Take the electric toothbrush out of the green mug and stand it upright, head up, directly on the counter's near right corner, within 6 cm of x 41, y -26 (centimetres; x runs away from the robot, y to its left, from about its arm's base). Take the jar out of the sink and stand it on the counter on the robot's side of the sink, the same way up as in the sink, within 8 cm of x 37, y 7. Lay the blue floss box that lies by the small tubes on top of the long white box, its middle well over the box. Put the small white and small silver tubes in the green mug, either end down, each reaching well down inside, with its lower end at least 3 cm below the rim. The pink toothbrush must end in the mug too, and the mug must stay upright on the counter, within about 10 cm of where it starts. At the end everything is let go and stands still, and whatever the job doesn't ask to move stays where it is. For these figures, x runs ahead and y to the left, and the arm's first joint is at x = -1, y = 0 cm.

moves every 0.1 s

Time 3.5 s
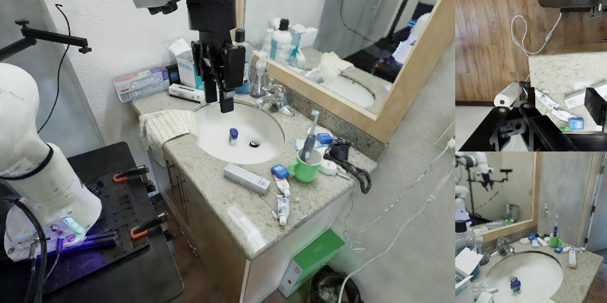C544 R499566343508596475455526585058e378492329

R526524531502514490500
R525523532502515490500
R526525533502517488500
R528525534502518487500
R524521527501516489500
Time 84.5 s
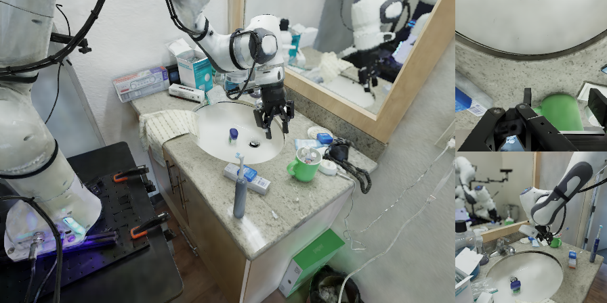C544 R544637406519589458589503546065e446514379

R483527526512507503500
R480531531514508504500
R486525523511506503500
R485525525511507503500
R484526528513508504500
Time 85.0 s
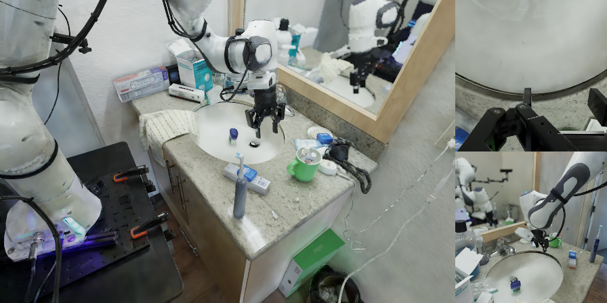C544 R537644416513594470591501541065e447515379

R480528532514508504500
R478529535515508505500
R477529536515509505500
R483525529512508504500
R483524529512508504500
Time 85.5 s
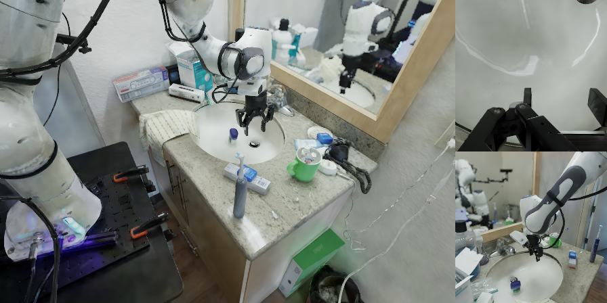C544 R528652428505599485594500534065e449517379

R482524532512508504500
R487519525510506503500
R485520527510506503500
R483521530511507503500
R487518525509507503500
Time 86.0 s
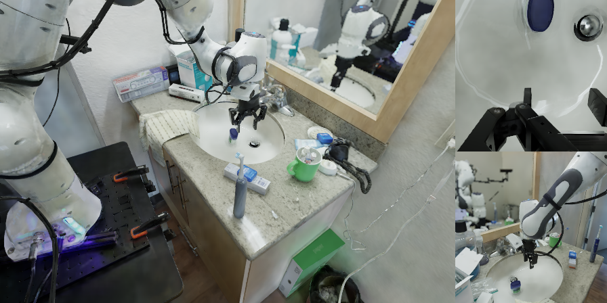C544 R521657439500600497596500528065e450519380

R485519528509506503500
R484519531509507503500
R483520534509507503500
R486518529507506502500
R490520523505505502500
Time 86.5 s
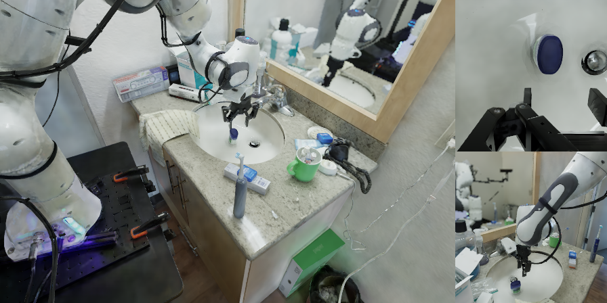C544 R514662449497600507597501524065e451521382

R494521519504505501500
R496521516504504501500
R498520516503504501500
R499519514503504501500
R501516514502503500500
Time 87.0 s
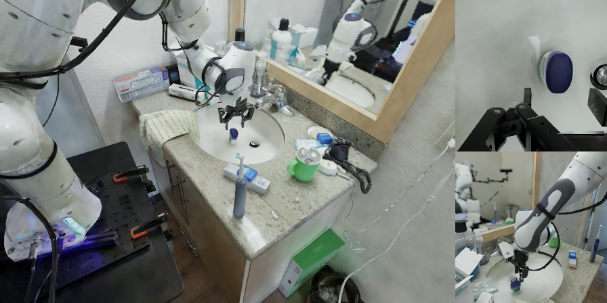C544 R511666453496599510597502522065e452524383

R502515514502503500500
R502515513502503500500
R502515514502503500500
R502514512502503500500
R503512511501503500500
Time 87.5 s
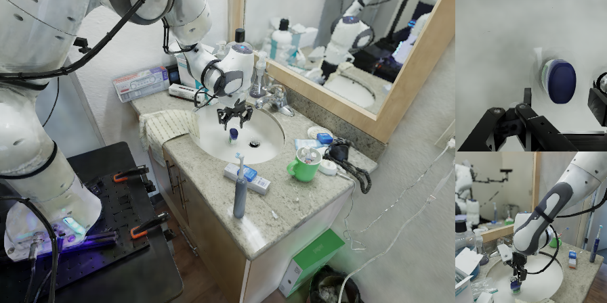C544 R510668455495599511597502522065e453526384

R504510509501503500500
R505509508501503500500
R505508507501503500500
R504508507501503500500
R504507506
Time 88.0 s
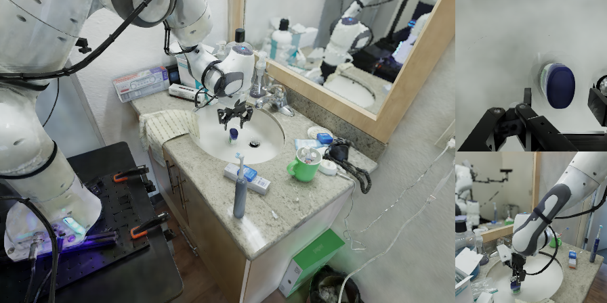C544 R510669456495599512598502521065e454527385

R503506504
R503503502
R502501499
R502499498
R501498498
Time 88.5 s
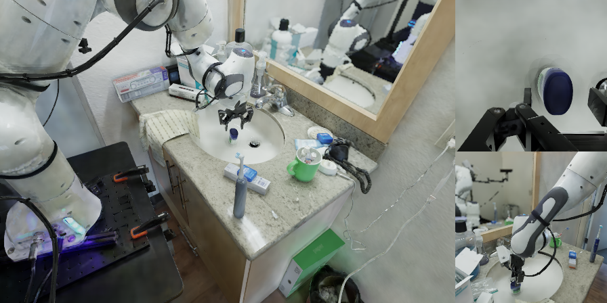C544 R511671458496599512598502519065e454529386

R500498498
R499498499
R498498499
R498498499
R499498499
R499498498
R499498498
R499498498
R499498499
R499498499
R499498499
R498499499
R498499498
R498500498
R498500498
